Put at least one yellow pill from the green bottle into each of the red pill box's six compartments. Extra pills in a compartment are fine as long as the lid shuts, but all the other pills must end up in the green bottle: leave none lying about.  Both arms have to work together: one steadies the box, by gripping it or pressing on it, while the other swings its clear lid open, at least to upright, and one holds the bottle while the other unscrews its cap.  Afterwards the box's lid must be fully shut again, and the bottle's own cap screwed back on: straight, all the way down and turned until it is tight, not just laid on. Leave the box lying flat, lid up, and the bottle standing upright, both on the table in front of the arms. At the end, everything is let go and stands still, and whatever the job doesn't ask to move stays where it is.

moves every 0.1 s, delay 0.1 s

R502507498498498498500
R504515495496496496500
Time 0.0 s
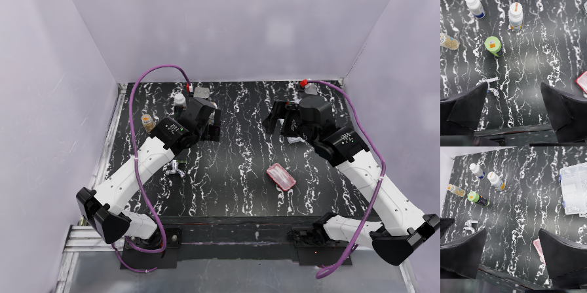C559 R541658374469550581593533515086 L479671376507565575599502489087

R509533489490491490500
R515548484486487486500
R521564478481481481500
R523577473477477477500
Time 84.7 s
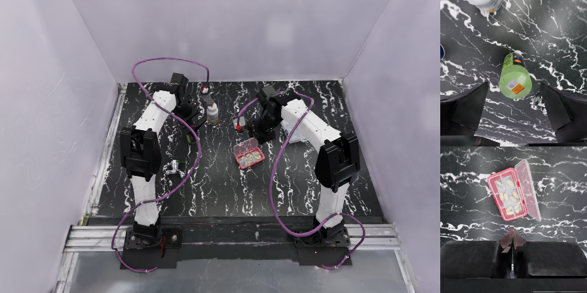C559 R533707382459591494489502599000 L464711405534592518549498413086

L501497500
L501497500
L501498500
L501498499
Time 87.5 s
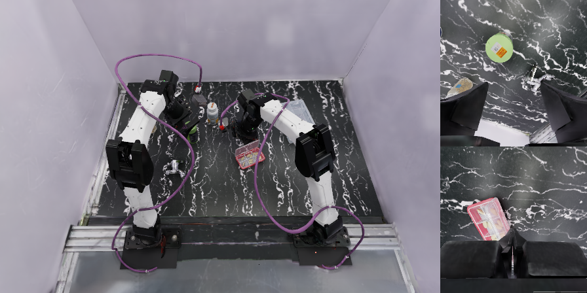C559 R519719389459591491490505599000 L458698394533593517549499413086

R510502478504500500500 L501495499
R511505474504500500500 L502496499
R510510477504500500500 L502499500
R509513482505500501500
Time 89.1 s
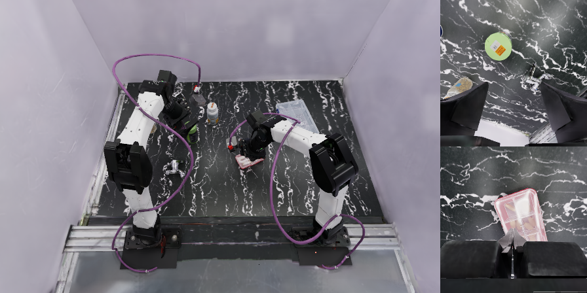C559 R526727374457590494491502600000 L458696394534592518549499413086

R501509502
R502509501
R503509500
R503509500
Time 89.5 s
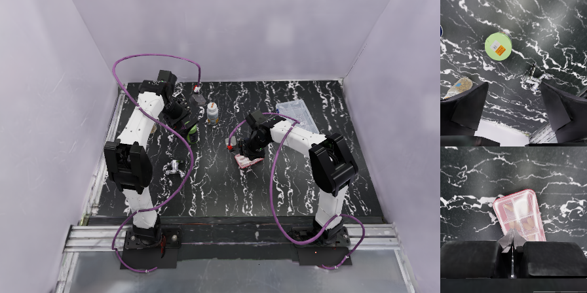C559 R525727375457590496490500600000 L458697394534592518549499413086

R502508500
R503508500
R503508500
R503508500
R502508500
R503508500
R503503500
R503498500
R504483500
R505468500
R508450501499500498540
R510436500499500499540
R513439497499500500540
R515446493499500500523
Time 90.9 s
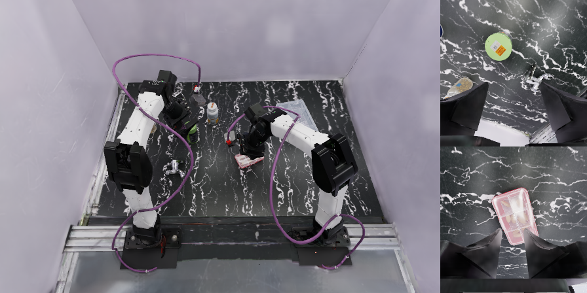C559 R525720376458591496490500599037 L458696394534592518549499413086

R515459490498500500518
R513467493499501500510
R510472495
R508474497
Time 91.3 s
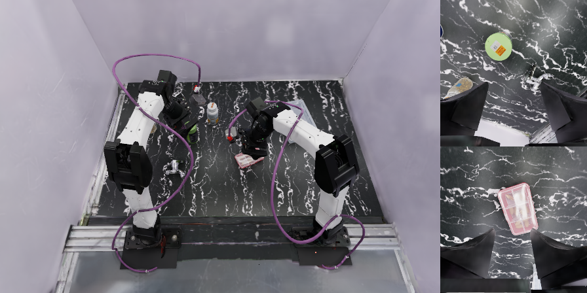C559 R526713375460592493489503599059 L458696394534592518549499413086

R507474498
R506474499502501503500
R505476500502501503500
R503483499
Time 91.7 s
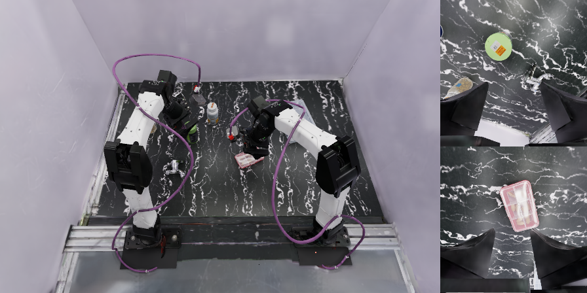C559 R528710375460591494490502599059 L458697394534592518549499413086

R501493498
R499502496
R498505497
R498505499
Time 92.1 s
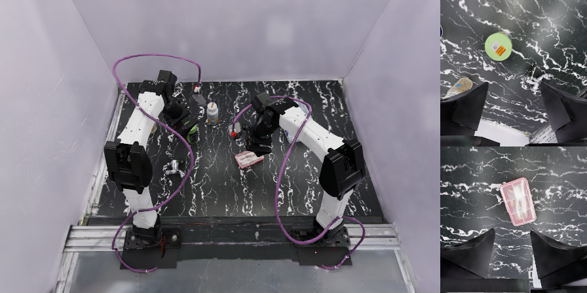C559 R529706375459591496490500600059 L458697394534592518549499413086

R498505499
R499505500
R499505500
R499505500
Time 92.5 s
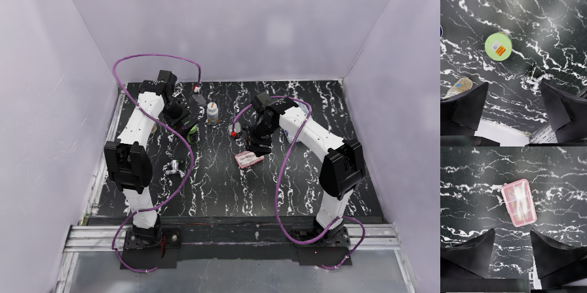C559 R528705375458591495490501599059 L458697394534592518549499413086

R500505500
R500505500
R500505501
R500505500
R500504500
R500502500
hold
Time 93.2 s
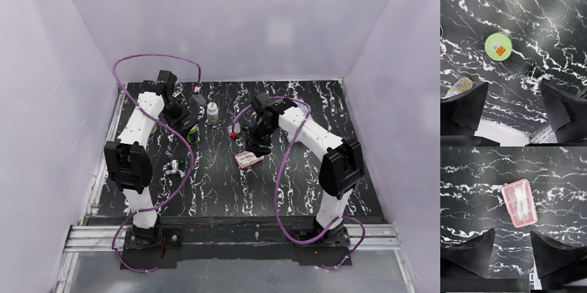C559 R528706374458591494490502599059 L458697394534592518549499413086

hold
hold
hold
hold
